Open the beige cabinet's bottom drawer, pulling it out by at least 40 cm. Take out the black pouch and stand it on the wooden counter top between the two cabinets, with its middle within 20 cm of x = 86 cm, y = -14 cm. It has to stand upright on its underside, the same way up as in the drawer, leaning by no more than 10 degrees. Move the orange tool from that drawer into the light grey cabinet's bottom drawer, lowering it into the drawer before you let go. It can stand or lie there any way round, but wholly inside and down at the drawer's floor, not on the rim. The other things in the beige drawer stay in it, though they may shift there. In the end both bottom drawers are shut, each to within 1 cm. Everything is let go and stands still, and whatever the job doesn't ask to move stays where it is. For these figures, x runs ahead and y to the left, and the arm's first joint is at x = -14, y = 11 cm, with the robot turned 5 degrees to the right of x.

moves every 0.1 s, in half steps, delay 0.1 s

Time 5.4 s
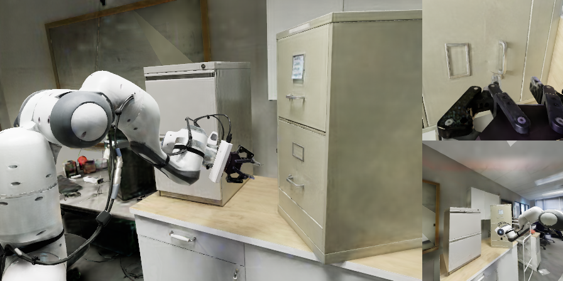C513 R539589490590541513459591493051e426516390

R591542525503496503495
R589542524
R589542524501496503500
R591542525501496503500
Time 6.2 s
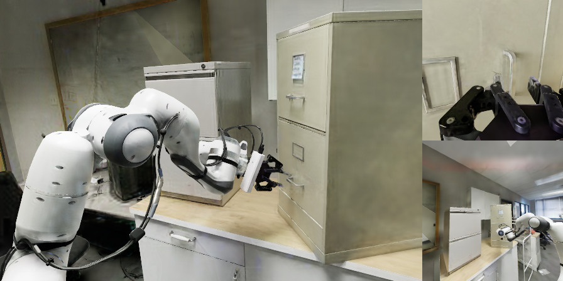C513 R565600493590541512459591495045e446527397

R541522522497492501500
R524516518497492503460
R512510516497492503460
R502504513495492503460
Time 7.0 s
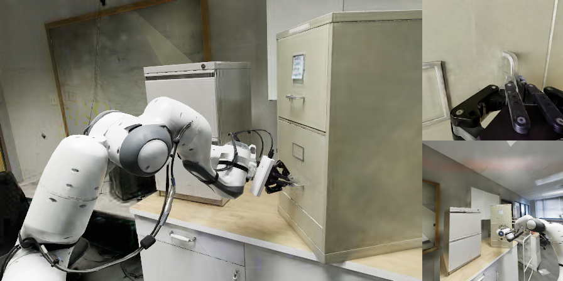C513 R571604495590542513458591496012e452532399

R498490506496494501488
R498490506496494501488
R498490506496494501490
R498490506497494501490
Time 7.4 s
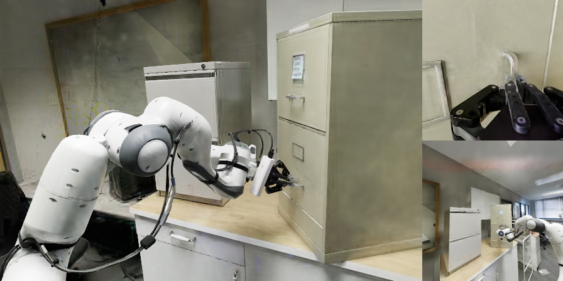C513 R571604495590542513458591495012e452532399

R498490506497494501490
R498490506497494501490
R486490504
R474490502
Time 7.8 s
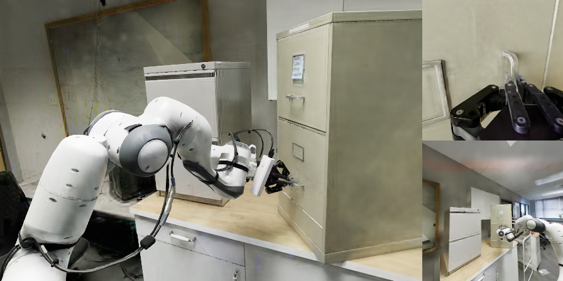C513 R571604495590542514458591494012e452532399

R451492497
R428492494
R399492489
R371492484
R367492483
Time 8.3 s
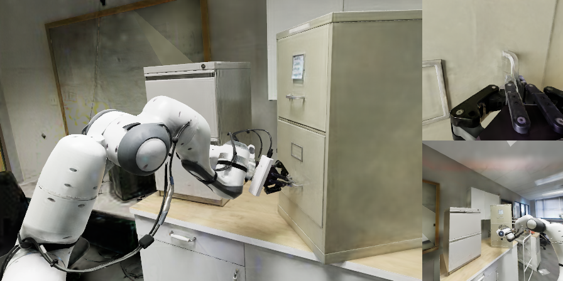C513 R569604495589543514458590494012e451530399

R353492480
R345492480
R339492478
R359492482
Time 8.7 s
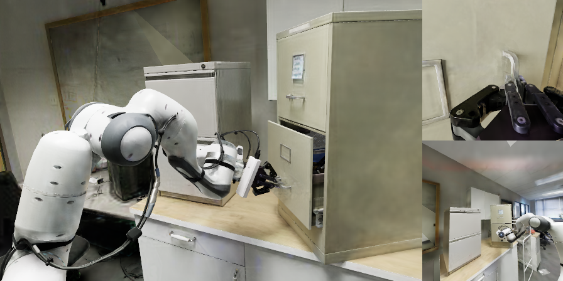C513 R557604493589543514457590493012e444525396

R357492482
R355492481
R349494481
R366494485
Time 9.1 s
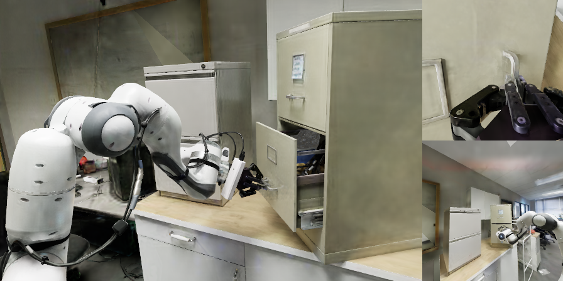C513 R545604491589543515458590492012e436520394

R361494483
R356494483
R349494481
R364494484
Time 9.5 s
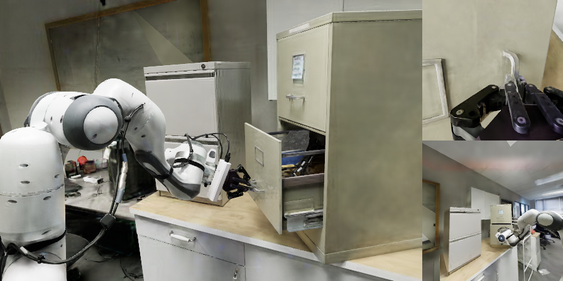C513 R533604488589543514458590492012e428517392

R361494483
R356494483
R350494482
R368494485
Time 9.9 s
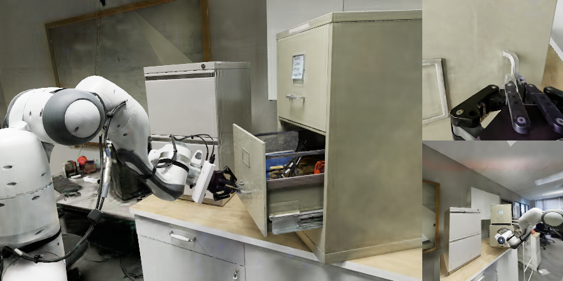C513 R521604486589543514457590492012e420514389

R364494486
R360494485
R354496483
R370496486
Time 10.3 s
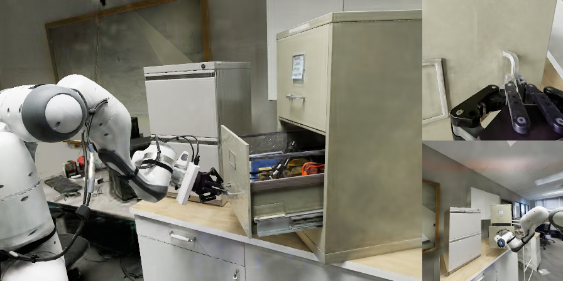C513 R509604484589543513457590492012e411512386

R366496486505498497490
R362496485505498497490
R356496485505498497490
R374496487505496497490
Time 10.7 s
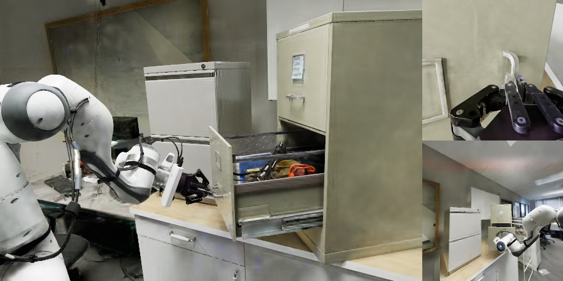C513 R496604482589543512458590492012e404512382

R370496488506496500490
R368496487506494500490
R362498485506496500490
R378498488506494500490
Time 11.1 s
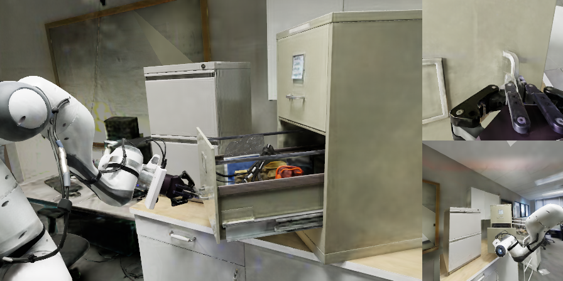C513 R484604480590543512458590492012e397512378

R373498489504494499490
R370498488504494499490
R364498486504494499490
R382498489504494499490
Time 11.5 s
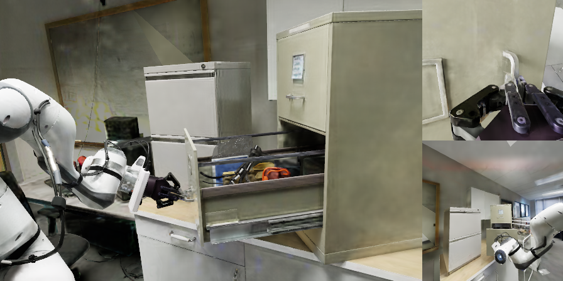C513 R472604478590542512458591493012e391512373

R377498490504494501490
R375498490504494501490
R393500493504494501490
R399500493504492501490
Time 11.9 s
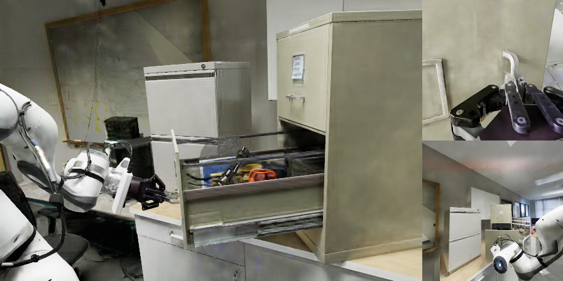C513 R460604476590542512459591493012e387513368

R405500495504492501490
R421500498504492501490
R435500500501494503490
R447500502501494503528
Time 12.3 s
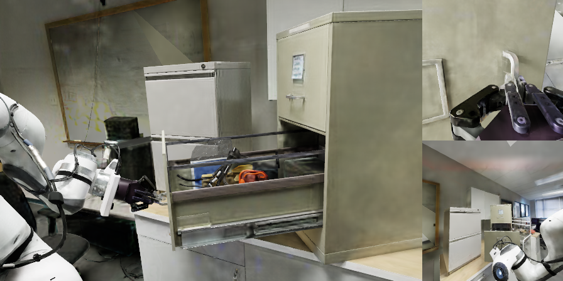C513 R452604475590542512459591493012e384514365

R457500503501494503528
R461500504501494503527
R477500495501498503519
R492500487501502503511
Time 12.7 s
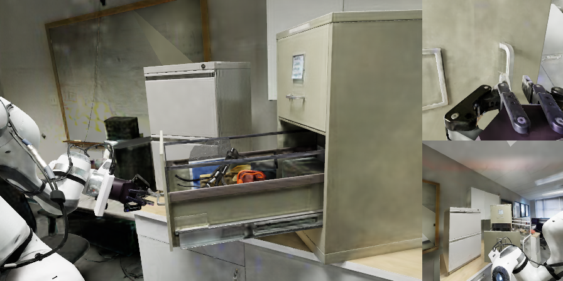C513 R446604477589542516459591492033e384514364

R500500487
R502498488
R504500489
R503500490
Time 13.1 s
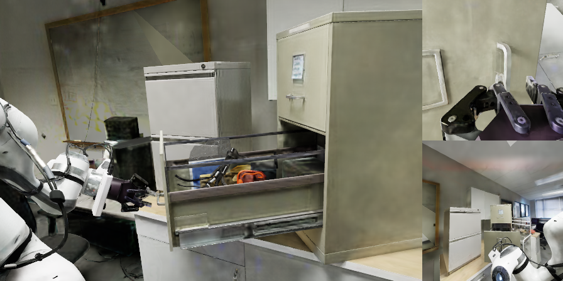C513 R445604476589543515458590494039e383514363

R502502492
R501500496
hold
hold
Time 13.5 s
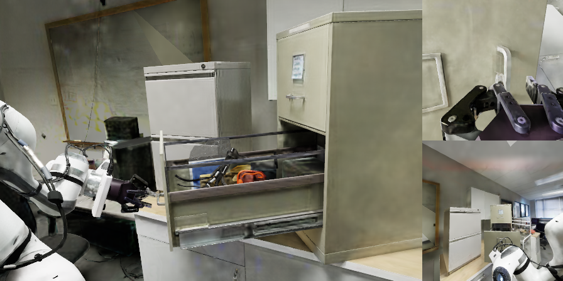C513 R445604475589542515458591493039e383515363

R488494498
R478488497
R470482497
R472480495
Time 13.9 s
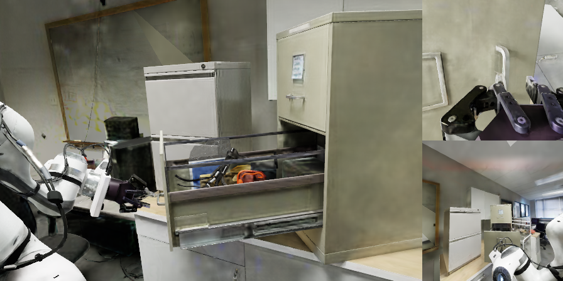C513 R444604475589543515457590493039e383515361

R477478495
R483480495
R485482493
R485484495
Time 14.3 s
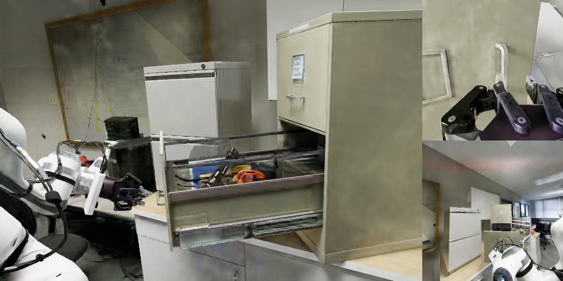C513 R440602474588544516457590493039e382516358

R485484495
R487486496
R492488498
R496490499
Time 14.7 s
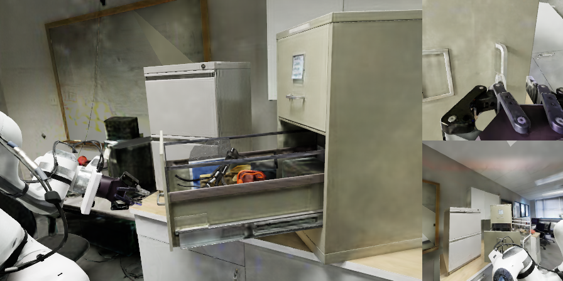C513 R438600474588544516457590493039e381516357

R498492499
R498492499
R498492499
R497494503
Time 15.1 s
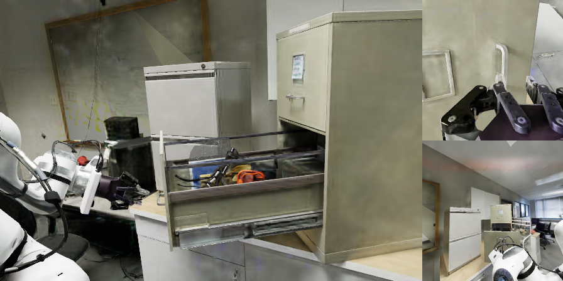C513 R438600473589543516457590493039e381516356

R496496505
R498498506
R501502504
R501504503
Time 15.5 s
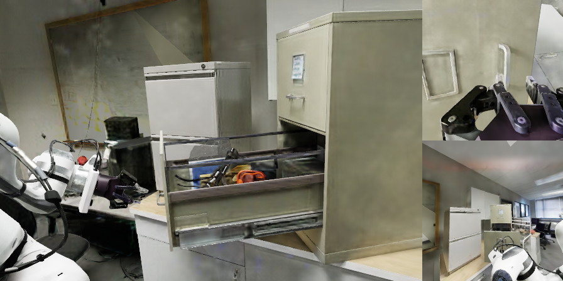C513 R437599473589542515458591494039e381516356

R501506503
R501504503
R503502503
R504500501
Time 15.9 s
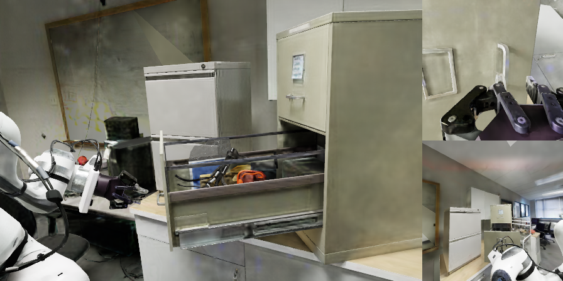C513 R437599473589543515458590493039e381516357

hold
hold
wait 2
R502468501509512505500
R504438499517524512500
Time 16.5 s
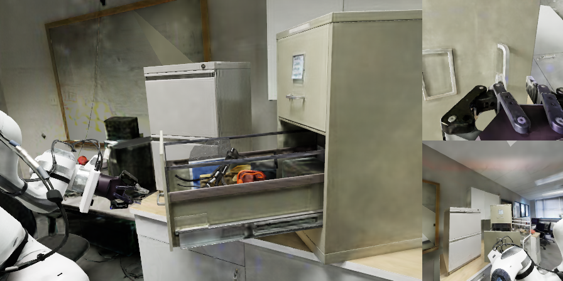C513 R437599474589543514457590494039e381516358

R506410500526534517500
R508394501529538520500
R511390499529540522500
R511392497529542522500
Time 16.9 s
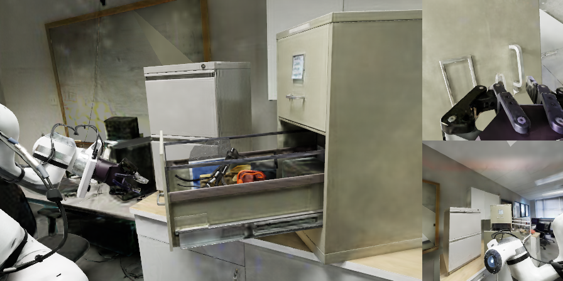C513 R438587474587549505451586512039e381516357

R509394497528542524500
R509396497528542524500
R509398499530542524500
R510398501531542522500
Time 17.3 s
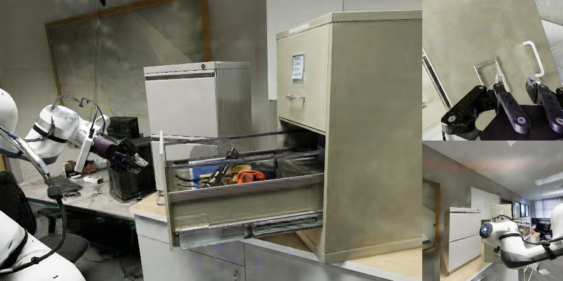C513 R439571473581558495447577534039e381516358

R510402503531544522500
R509404505530544524500
R512408508532546525500
R518410510532546525500
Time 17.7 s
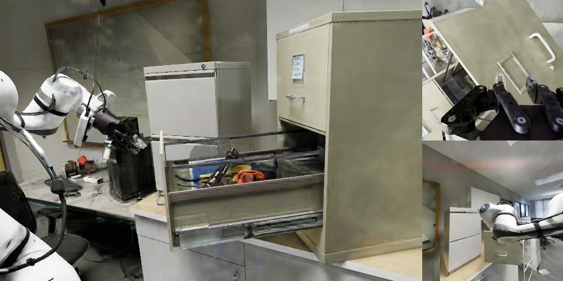C513 R440555472573568488448565555039e381515362

R538424512532546525500
R554436515532546525500
R574458517530544524500
R587474517528542524500
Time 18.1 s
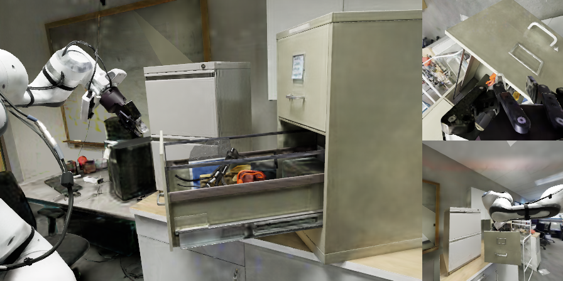C513 R445543473562577485455550574039e385514368

R581488517523536520500
R581494515521534519500
R582496514522534517500
R580496513520534517500
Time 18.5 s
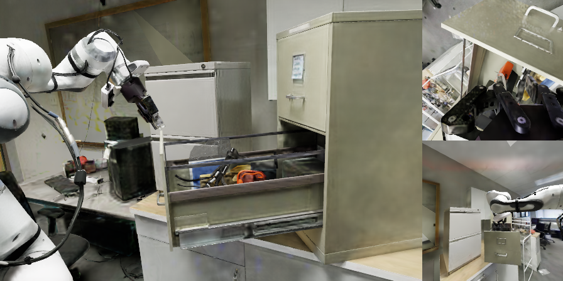C513 R458540475551585485464537586039e392512374

R586498513520532517500
R589500516520532517500
R589502516520530515500
R591508518519530514505
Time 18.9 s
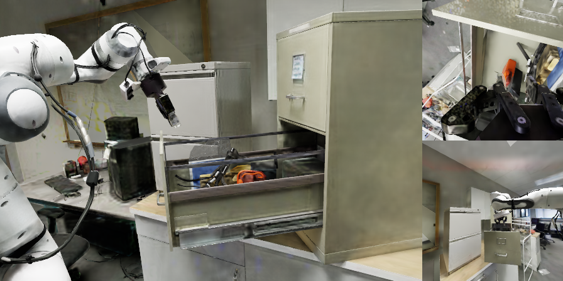C513 R471540475543589486475527593039e400512379

R593512519519528512505
R594516522517526512500
R571512521514520509500
R572514523514518509500
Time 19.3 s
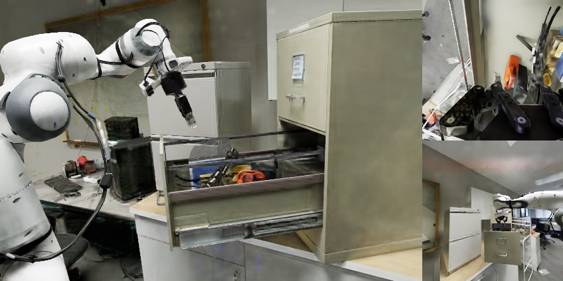C513 R484541476535593487484519597044e408512384

R578516525517520507500
R588518526517522507500
R575516522515518507500
R579520523515518507508
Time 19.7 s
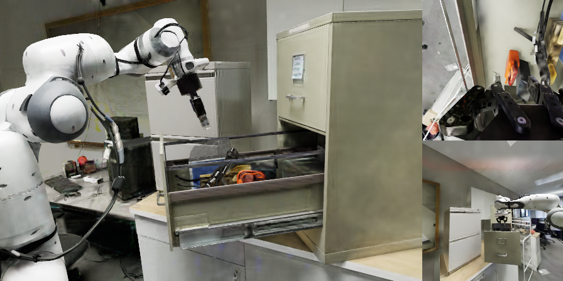C513 R495543477530595490491514599044e415513387

R582520526515520507508
R588520526515520507506
R574518524513518506500
R570516524513516506504
